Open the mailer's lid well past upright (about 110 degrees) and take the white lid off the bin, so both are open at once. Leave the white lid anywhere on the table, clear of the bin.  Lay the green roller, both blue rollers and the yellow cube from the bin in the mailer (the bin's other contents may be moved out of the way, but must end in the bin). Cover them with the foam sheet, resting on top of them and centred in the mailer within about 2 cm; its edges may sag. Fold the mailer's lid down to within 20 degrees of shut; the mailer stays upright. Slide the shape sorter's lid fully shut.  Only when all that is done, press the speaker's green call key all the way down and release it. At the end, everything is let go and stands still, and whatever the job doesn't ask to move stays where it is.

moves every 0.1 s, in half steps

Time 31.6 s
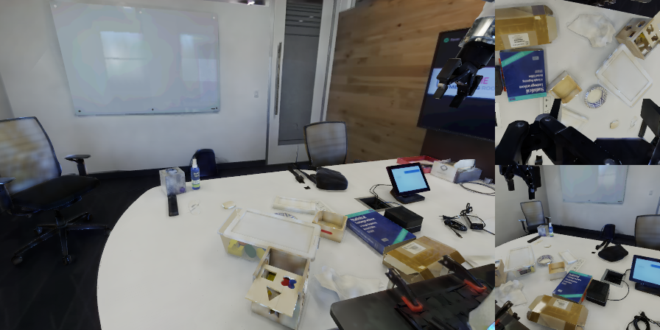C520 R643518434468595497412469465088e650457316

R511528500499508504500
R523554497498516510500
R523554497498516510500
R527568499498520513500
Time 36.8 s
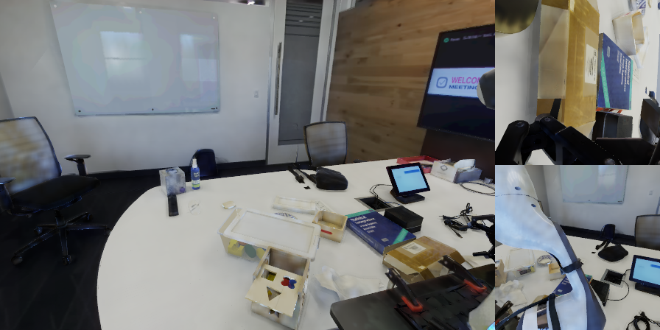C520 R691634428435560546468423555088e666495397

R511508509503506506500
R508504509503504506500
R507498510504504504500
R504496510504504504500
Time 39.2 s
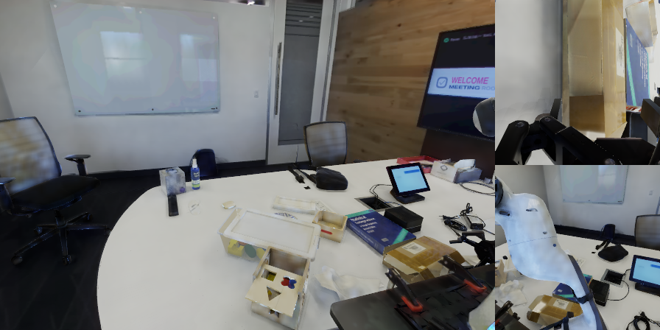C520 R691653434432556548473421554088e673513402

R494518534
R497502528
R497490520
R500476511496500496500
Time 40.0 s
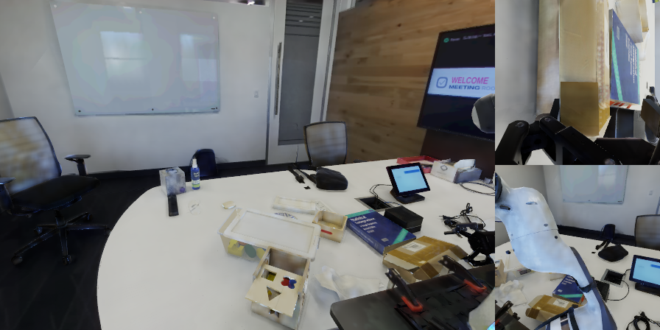C520 R691647442432554549473419552088e671510401

R474378514494500494500
R464380524490504487500
R459388532486506483500
R451404542476510476500
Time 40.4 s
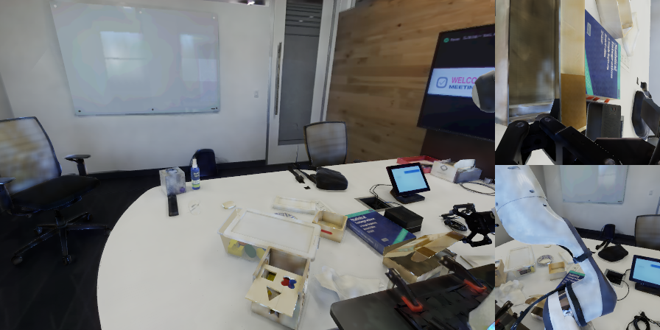C520 R689632449435558549471422555088e663496399

R446416550469512469500
R443432553464512463500
R441444555462512461500
R457460528472508471500
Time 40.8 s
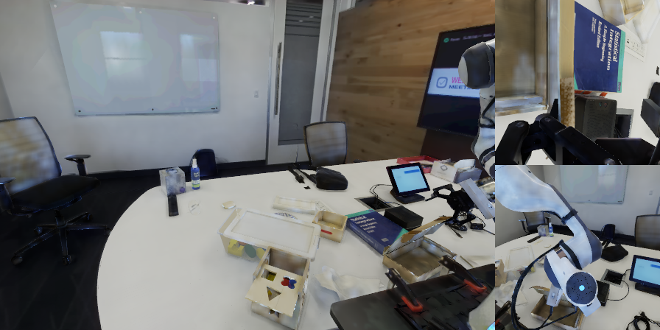C520 R681623462449575542463437568088e648484395

R464474527472508471500
R474484525471508470500
R486490517475506474500
R483492528476504473500
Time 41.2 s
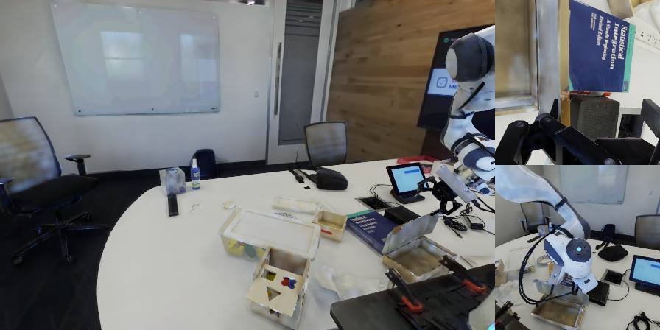C520 R676622468460585533460451577088e638481394

R487494532478504474500
R491498531480504474500
R495502530482502476500
R503506517486502480500
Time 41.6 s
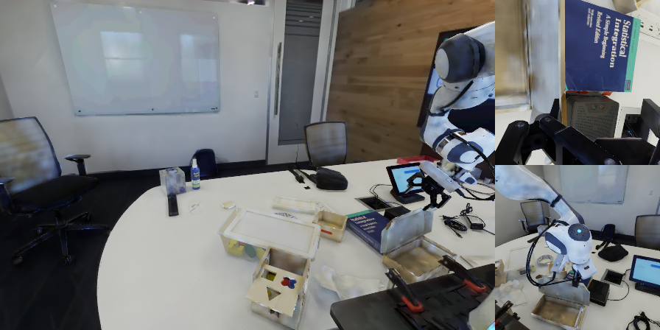C520 R672621474468591527458461582088e632482395

R508508514487500481500
R511508511489500483500
R511506511489500483500
R507504513490500484500
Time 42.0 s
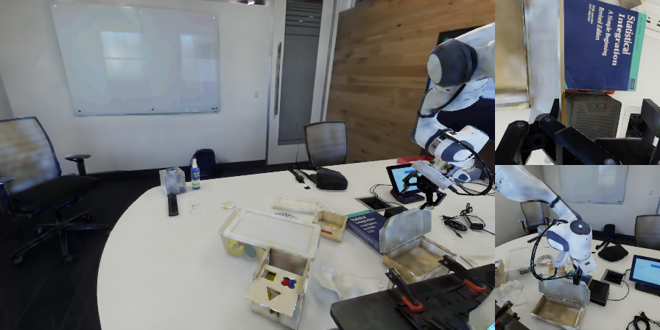C520 R671622476472593523457467584088e629484396

R506504514490498484500
R506504514490498484500
R507504510492498483500
R510502504494498486500
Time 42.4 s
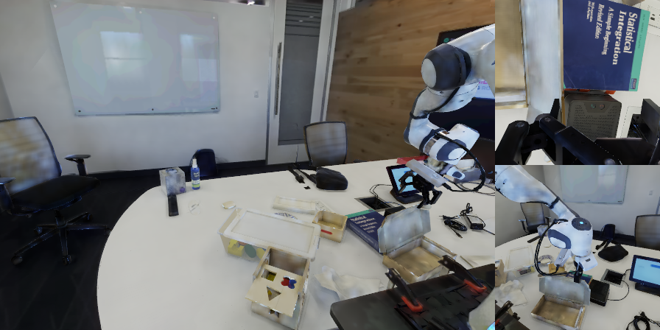C520 R670623479475595520456471585088e627486397

R511500500496498487500
R513498499496498490500
R514496497497498491500
R513496496497498491500
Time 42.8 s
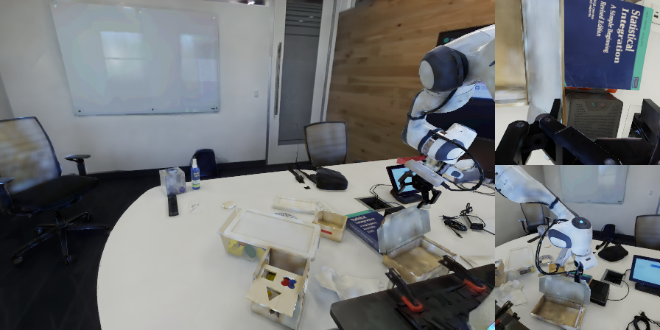C520 R671623479477596519456473585088e626486397

R509498497499498493500
R503500497
hold
R501502496
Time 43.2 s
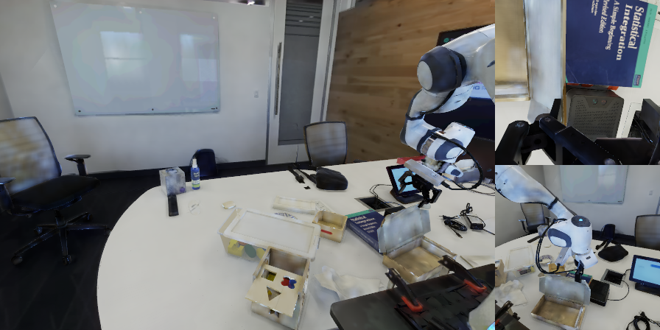C520 R671623479480596518454474585088e625487397

R501500496
R501500496
hold
hold
R497498497
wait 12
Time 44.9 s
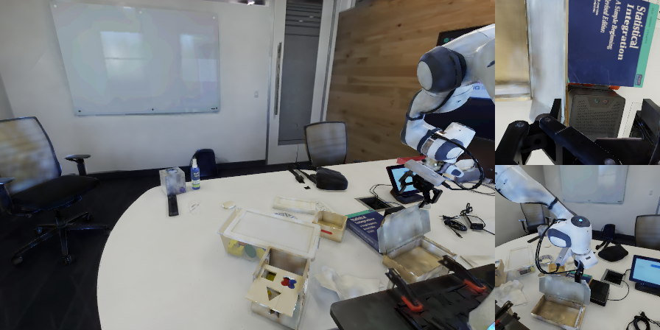C520 R672623479480596518454474585088e625486397

hold
hold
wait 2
R509478489
R516452479
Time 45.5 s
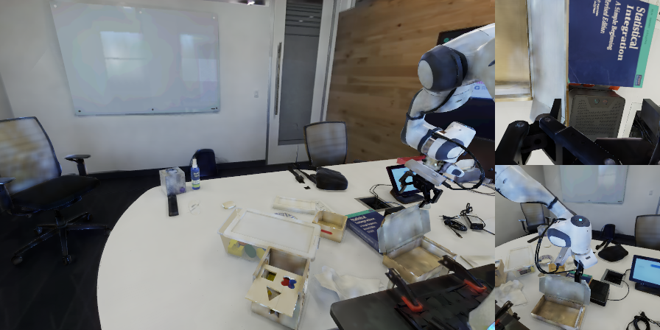C520 R672622478480596518454475585088e625485396

R519428465
R516410453
R478428446499498501500
R441452440499494501500
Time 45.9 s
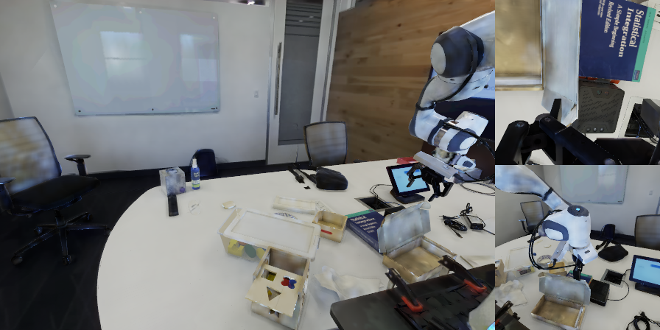C520 R674612473480596518452475584088e626478390

R417474438497492500500
R433488451497494497500
R437492453499496496500
R441492454500496494500
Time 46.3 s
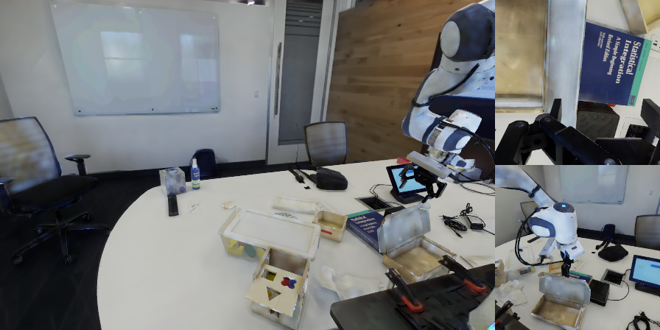C520 R661611465480597515448476582088e623471382

R435490451500494494500
R448488461
R445486461499496496500
R444486460500496494500
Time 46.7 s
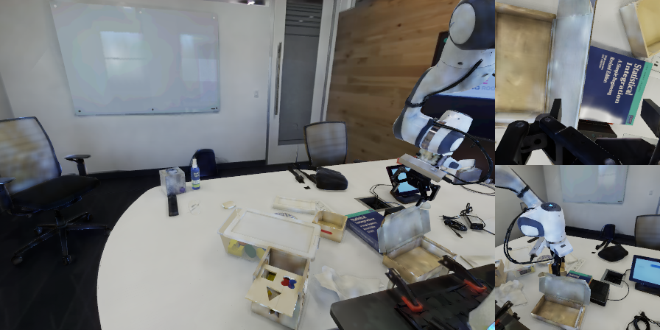C520 R651611459481597513443478580088e622468376

R437486456500496494500
R448488464
R447488463501496499500
R445488461503496497500
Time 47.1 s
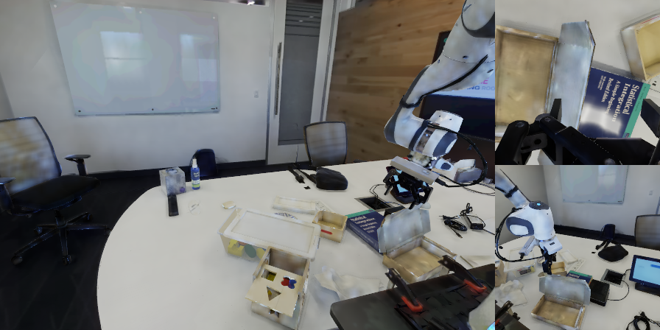C520 R640611452483598512439480577088e621464370

R440486458501496496500
R449486468
R444486468501498499500
R444488465501496499500
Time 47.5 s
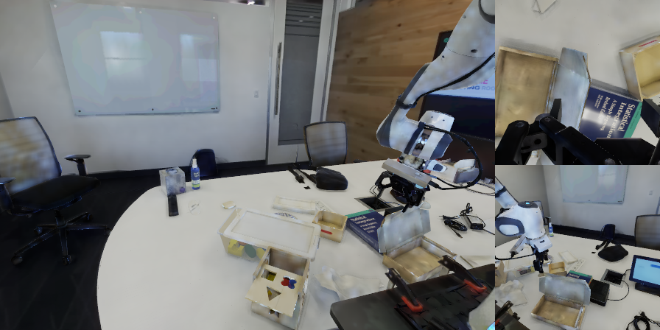C520 R630611446484598510436482574088e622462364

R437488461501496496500
R451488470
R445488470501498499500
R444490468501498499500
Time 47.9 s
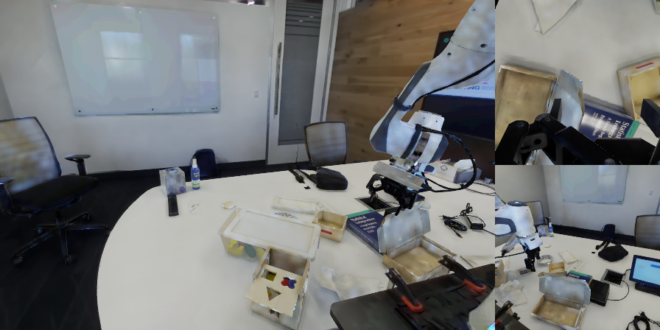C520 R619611439486599509432484571088e623460360

R437490464501496499500
R451490473
R447490471501500499500
R444492468500498497500
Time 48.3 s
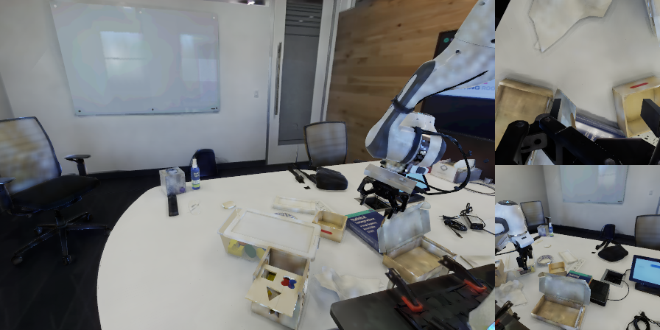C520 R609610433487599507428485568088e625458356

R435492465500498497500
R448492475
R447492474501500499500
R442494473501498499500
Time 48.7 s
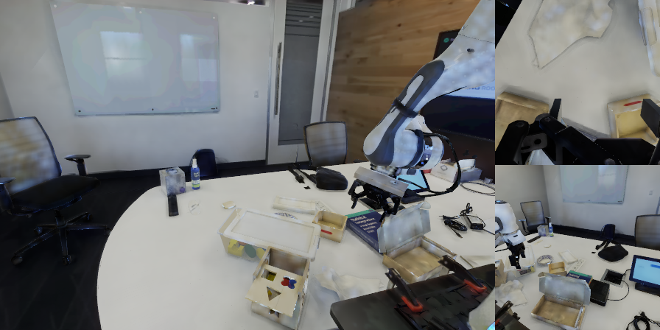C520 R600610427488599506425487565088e626457354

R431494467501498499500
R445496475
R444496474500500497500
R441496474500498497500
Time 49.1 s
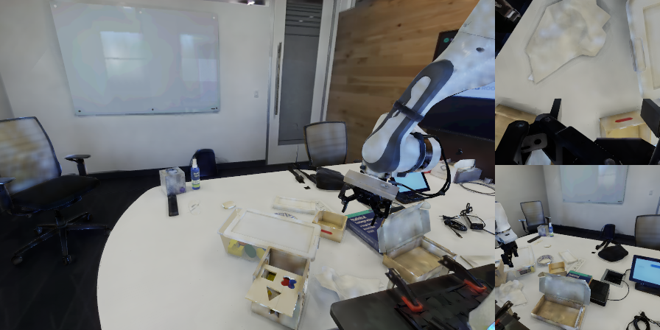C520 R589610420489599506422488561088e626457352

R431496470499498496500
R445498475
R444498474499500496500
R442500473499498496500
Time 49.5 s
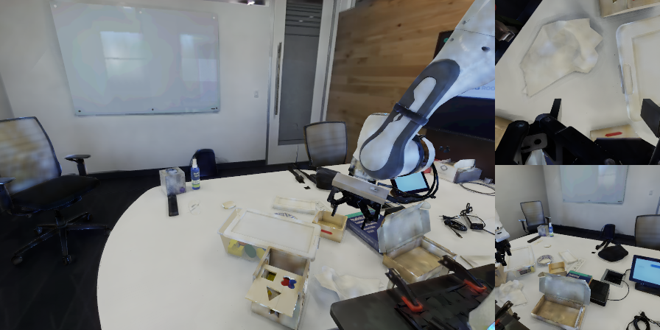C520 R578609414490599506419489558088e624457350

R432500468497498494500
R444500477
R442500478497500494500
R438502480496498493500
